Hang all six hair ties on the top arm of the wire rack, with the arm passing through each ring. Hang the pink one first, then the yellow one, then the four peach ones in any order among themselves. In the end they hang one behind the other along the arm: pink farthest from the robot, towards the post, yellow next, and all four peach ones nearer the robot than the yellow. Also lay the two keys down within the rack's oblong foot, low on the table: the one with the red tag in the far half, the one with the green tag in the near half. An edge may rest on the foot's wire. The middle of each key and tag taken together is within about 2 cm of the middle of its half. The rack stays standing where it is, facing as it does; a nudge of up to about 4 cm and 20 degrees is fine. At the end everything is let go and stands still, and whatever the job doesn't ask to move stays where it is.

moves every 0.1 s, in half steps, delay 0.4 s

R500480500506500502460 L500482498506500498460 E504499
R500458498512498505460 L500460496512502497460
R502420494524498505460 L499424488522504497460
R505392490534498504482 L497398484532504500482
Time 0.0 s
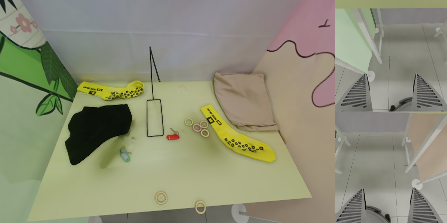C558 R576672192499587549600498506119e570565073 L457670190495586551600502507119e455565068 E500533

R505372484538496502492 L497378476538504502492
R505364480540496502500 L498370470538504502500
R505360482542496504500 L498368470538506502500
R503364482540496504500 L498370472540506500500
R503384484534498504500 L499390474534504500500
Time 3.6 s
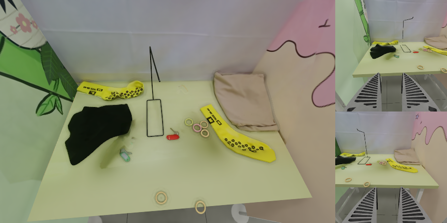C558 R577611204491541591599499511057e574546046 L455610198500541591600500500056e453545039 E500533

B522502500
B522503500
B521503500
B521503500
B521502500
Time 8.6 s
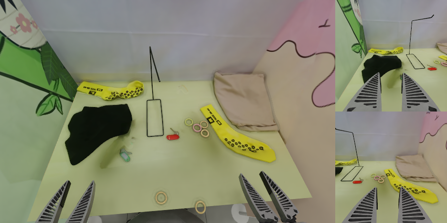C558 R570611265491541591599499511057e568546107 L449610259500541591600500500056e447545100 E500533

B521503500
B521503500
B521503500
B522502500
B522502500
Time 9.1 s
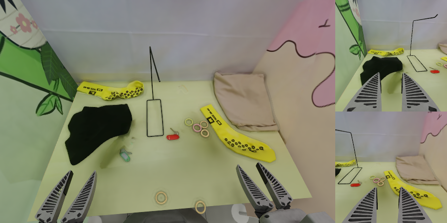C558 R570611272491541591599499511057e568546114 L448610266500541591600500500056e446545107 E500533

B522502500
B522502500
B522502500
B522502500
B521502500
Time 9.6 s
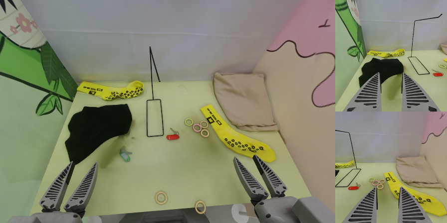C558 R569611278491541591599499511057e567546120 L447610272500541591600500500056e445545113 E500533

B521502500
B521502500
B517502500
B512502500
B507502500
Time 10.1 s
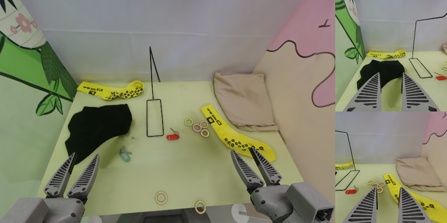C558 R569611284491541591599499511057e566546126 L447610278500541591600500500056e445545119 E500533

hold
hold
hold
hold
E500607
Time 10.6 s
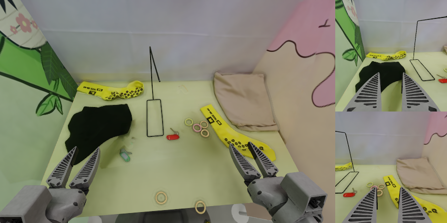C558 R568611288491541591599499511057e566546130 L446610282500541591600500500056e444545123 E500535

E500607
E500562
E500513
hold
hold
L514506505498508500489
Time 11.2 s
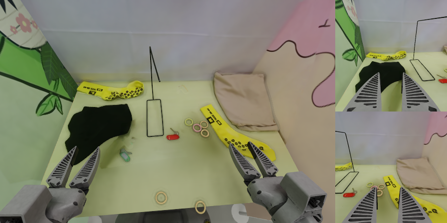C558 R568611288491541591599499511057e566546130 L446610282500541591600500500056e444545123 E500552

L526512509496514500489
L547524517490526501500
L563530521486534501500
L574532530484542503500
L582534537484546505500
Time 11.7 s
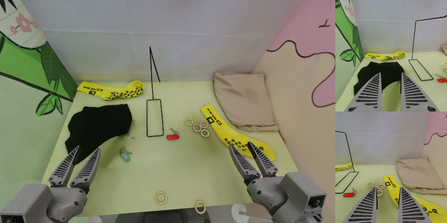C558 R568611288491541591599499511057e566546130 L448611283503541591600500497047e442545125 E500554

L586538537483548509500
L584536539483548509500
L578536540485546511500
L572536544487546513500
L570534544487546515500
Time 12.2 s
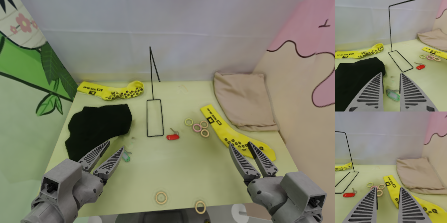C558 R568611288491541591599499511057e566546130 L467619288532553579593499463045e428550140 E500554

L565532550489546517500
L561530551493544518500
L555526555495542518500
L547518551497536514500
L537510552499528512500
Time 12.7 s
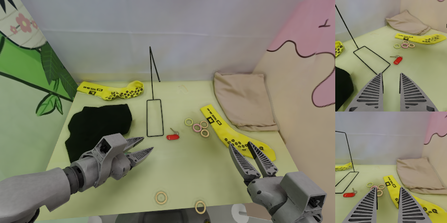C558 R568611288491541591599499511057e566546130 L492630294556566550568497427045e416554173 E500554

L528506538500520508500
L520500529502512504500
L509500515502506502500
L502500506
hold
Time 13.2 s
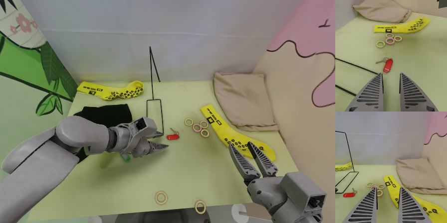C558 R568611288491541591599499511057e566546130 L507639301560576526541499409045e418550205 E500554

hold
hold
hold
hold
hold
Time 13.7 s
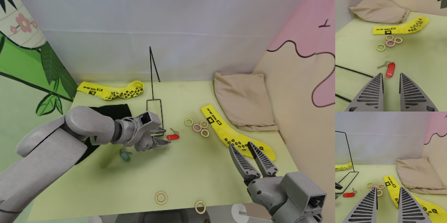C558 R568611288491541591599499511057e566546130 L508639304560576524537500407045e420549211 E500554

L514504507
L527508514500498502500
L531512520
L527520520
L517520513
L512514509
L504510506
L500504504
L498502504
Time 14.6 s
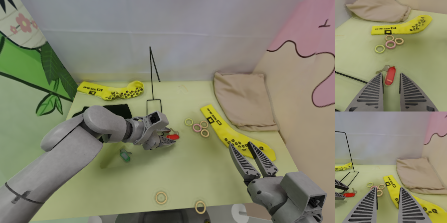C558 R568611288491541591599499511057e566546130 L514642306559577524538500407045e425549215 E500554

L498504502
L500504502
L500504502
hold
hold
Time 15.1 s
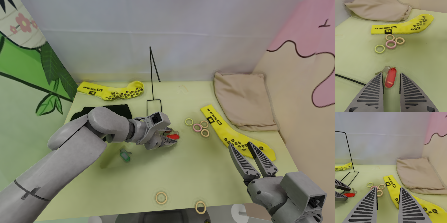C558 R568611288491541591599499511057e566546130 L515644307560577524538500407045e427550216 E500554

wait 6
L500502500
L500504500498498500500
hold
hold
L496502498
L496502498
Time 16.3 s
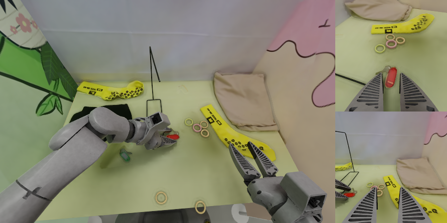C558 R568611288491541591599499511057e566546130 L515645307560577525538500407045e427550216 E500554

L496502498
L498502500
hold
hold
hold
L498502498
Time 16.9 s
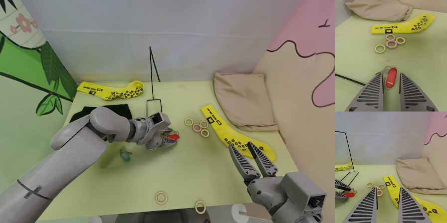C558 R568611288491541591599499511057e566546130 L515645307559577524538500408045e427550216 E500554

L498502498
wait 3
L498502498500500500495
L498502498500500500495
L498500498500500500495
L498500498500500500495
L498502500500500500495
L498502500500500500495
L498500500500500500495
L498500500500500500495
L500500500500500500495
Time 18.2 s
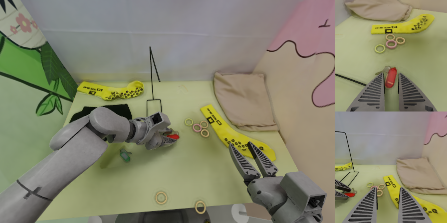C558 R568611288491541591599499511057e566546130 L515645307559577524538500408036e427550216 E500554

L500500500500500500495
L500500500500500500495
L500500500500500500495
L500500500500500500495
L500500500500500500495
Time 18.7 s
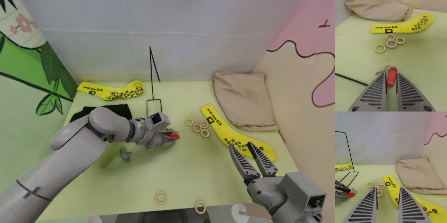C558 R568611288491541591599499511057e566546130 L515645307559577525538500408027e427550216 E500554

L500500500500500500495
L496484508500498500508
L491468516
L471460546500484500500
L454456578500470500500
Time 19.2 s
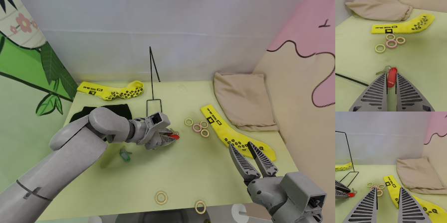C558 R568611288491541591599499511057e566546130 L515645307559577525538500408023e427550216 E500554

L449472593500464498500
L446490601500464498500
L449506591500466500500
L457510582500470498500
L471514562500478498500
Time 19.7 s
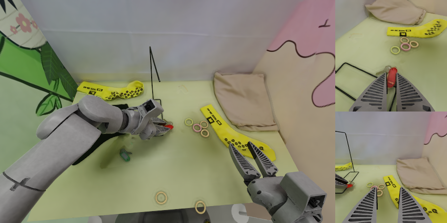C558 R568611288491541591599499511057e566546130 L507638319554577533552500415023e427549217 E500554

L479512555502484498500
L492508540502492498500
L496506528
L503498518
L505494510
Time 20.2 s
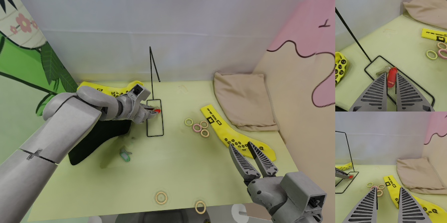C558 R568611288491541591599499511057e566546130 L493642338543578546573500431023e432547223 E500554

L508492506
L508494506
L508494504
L508492504
L506494504
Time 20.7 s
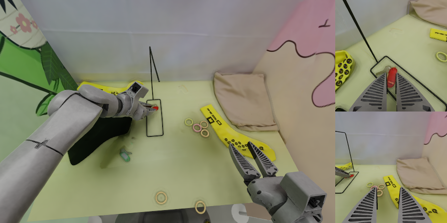C558 R568611288491541591599499511057e566546130 L491644342542577547575500433023e434545227 E500554

L504498502
hold
hold
hold
R480504499498494502500 L500500500500500500515
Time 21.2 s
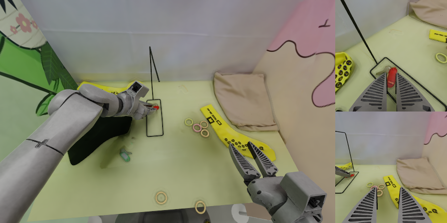C558 R568611288491541591599499511057e566546130 L492643343543577547574500433023e434545227 E500554

R460508496496488502500 L500502500500500500515
R424512496492480500500 L489492487500500500509
R398516496488472497500 L479480475
R380520495486466495500 L455470443502492496500
R370522497484462493500 L440460423506482492500
R368522499484462491500 L428464396510472493500
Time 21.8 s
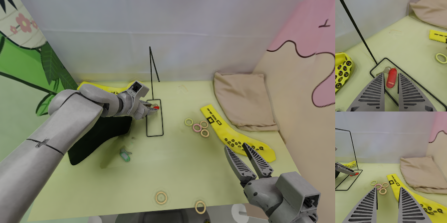C558 R562613287485544589599500516057e567547131 L492643343543577548574500433036e434546225 E500554

R370522501487462489500 L426464382513466489500
R372522501489462489500 L431468370513464489500
R374524503489464489500 L435470368515464489500
R376528505489464487500 L439470369517464489500
R377530509489464485500 L437466372517464491500
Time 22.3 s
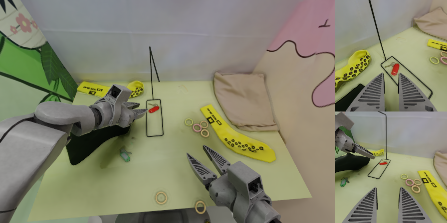C558 R529620284462557573589501546057e573553140 L479628331539568562584502445037e426555199 E500554

R385532516491464485500 L437468376516464493500
R389532518493466486500 L434470382518466493500
R409530521497472488500 L442482397516470495500
R425526522497476490500 L449490411512474499500
R453524519498484492500 L463498438508482500500
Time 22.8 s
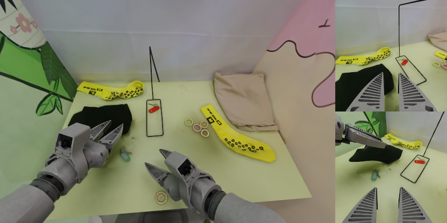C558 R493629280446569548568502573057e574563164 L460615304520553583597501476037e433557151 E500554

R475518521500490494500 L472504456504488500500
R487510513 L483508477
R493498512 L491506489
R496496506 L494502496
R496496502 L494502496
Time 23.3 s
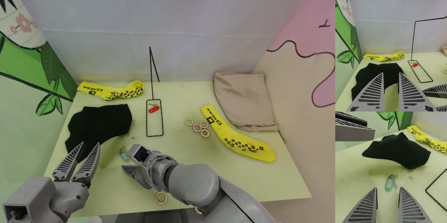C558 R473638281444576532550500586057e567566186 L448610284502541591600500498037e445546125 E500554

R496496502 L496502498
R498496502 L496502498
hold
hold
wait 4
R487504509500504500500
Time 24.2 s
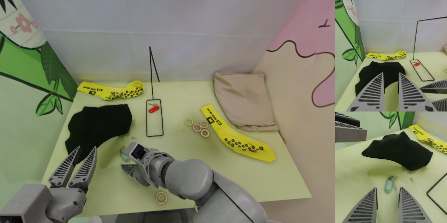C558 R472638282444577532549500587057e566566189 L446610282500541591600500500037e446545123 E500554

R477508521500506500500
R471518522500508500500
R471524522500508500500
R479524513
R490518507
R498512504
R500508502
R500506500
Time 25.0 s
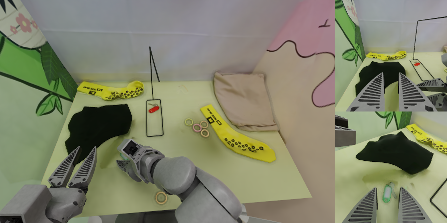C558 R467642287446576535553500585057e560565190 L446610282500541591600500500037e446545123 E500554

R500506500
R500506500
R502506500
R502504500
R502504500
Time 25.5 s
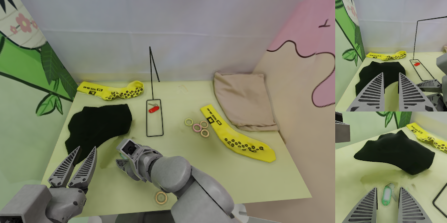C558 R466644288446576535553499585057e558565191 L446610282500541591600500500037e446545123 E500554

R502504498
R502504498
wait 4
R500500500
R500498500
R500498500500500500495
R500498500500500500495
R500498500500500500495
R500498500500500500495
R500498500500500500495
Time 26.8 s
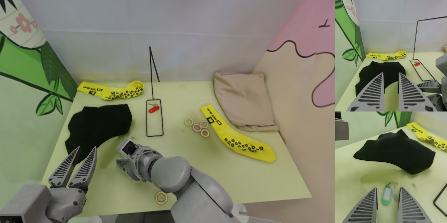C558 R466644288446576535553499585056e558565191 L446610282500541591600500500037e446545123 E500554

R502500500500500500495
R502502498500502500495
R502502498498502500495
R500500498498500500495
R498500500500500500495
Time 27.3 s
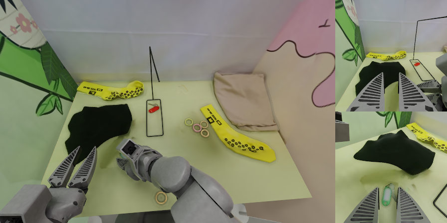C558 R465644288446576535553499585046e558565191 L446610282500541591600500500037e446545123 E500554

R500498502500500500495
R500498502500500500495
R498500500500500500495
R500500500500500500495
R500500500500500500495
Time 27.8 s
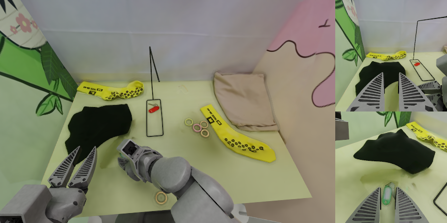C558 R466644287446577535554500584037e558565191 L446610282500541591600500500037e446545123 E500554

R500500500500500500495
R500500500500500500495
R500500500500500500495
R500500500500500500495
R500500500500500500495
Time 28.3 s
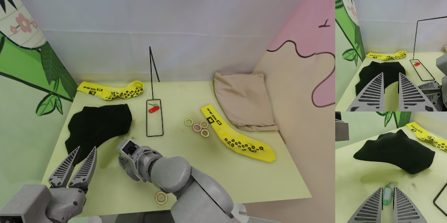C558 R466644288446577535554500584027e558565191 L446610282500541591600500500037e446545123 E500554

R500500500500500500495
R500500500500500500495
R500500500500500500495
R500500500500500500495
R500500500500500500495
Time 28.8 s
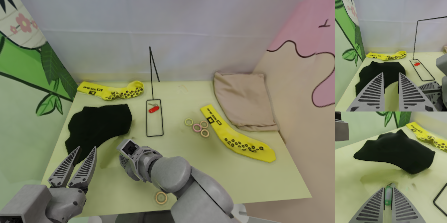C558 R466644288446577535554500584018e558565191 L446610282500541591600500500037e446545123 E500554

R506484508500502500508
R513468515
R537460546500518500500
R560462574500534500500
R565480582500542502500
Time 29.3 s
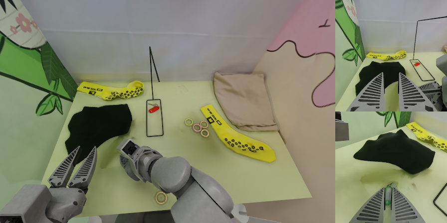C558 R466644288446577535554500584016e557565191 L446610282500541591600500500037e446545123 E500554

R571498586500544500500
R566514574498538500500
R554522565498534500500
R541522554500526502500
R527518548500518502500
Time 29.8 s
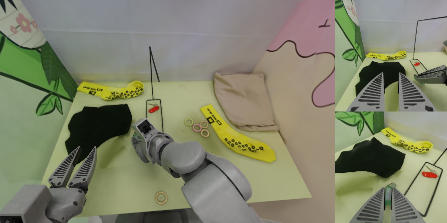C558 R479636305456576548573499568016e553564192 L446610282500541591600500500037e446545123 E500554

R518516533500510500500
R509510525
R505504514
R502500508e512504505
Re510504503
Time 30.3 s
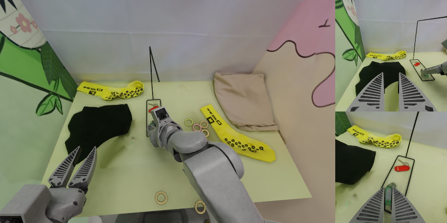C558 R493642319469577556588500548016e544561195 L446610282500541591600500500037e446545123 E500554

R504500504
hold
hold
hold
hold
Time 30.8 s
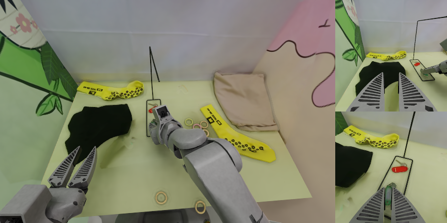C558 R493642321470577556588500547016e545561197 L446610282500541591600500500037e446545123 E500554

hold
R500500500500500500532
R500500500500500500532
R512488497500500500518
R522474493
R549472485498486500500
R569474484496472498500
R595480489496460494512
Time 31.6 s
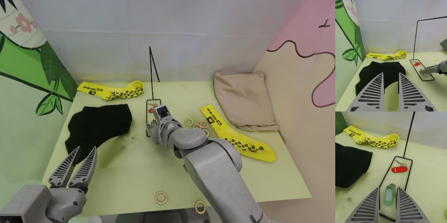C558 R494642322470576557588500547045e547561197 L446610282500541591600500500037e446545123 E500554

R604478498498454494512
R618484507500454494506
R614486511500452494500
R614494509500452492500
R613494513500452494500
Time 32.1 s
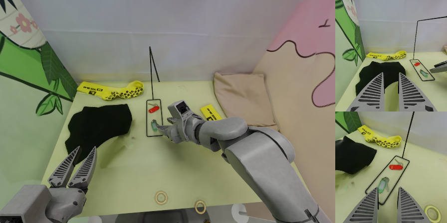C558 R506635318457578546575502566053e566563202 L446610282500541591600500500037e446545123 E500554

R607500514500454494500
R603502518502456494500
R583504517502464496500
R565506518502470498500
R537508514502478498500
